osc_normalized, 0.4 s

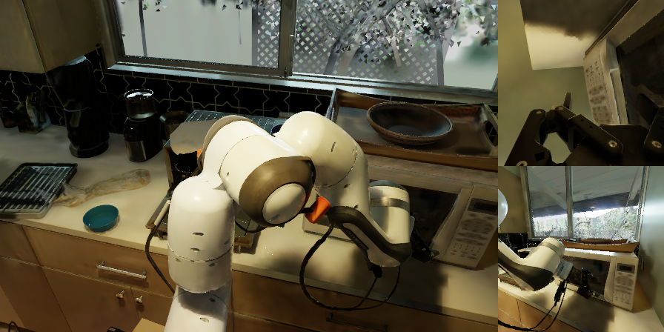R 472 -449 149, 45 -74 -50, 89 40 21, 88. Camera -362 -245 862, 77 30 -56, 36 -93 0

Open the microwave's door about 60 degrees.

[0.010, -0.146, -0.026, -0.003, -0.003, -0.003, -0.98]
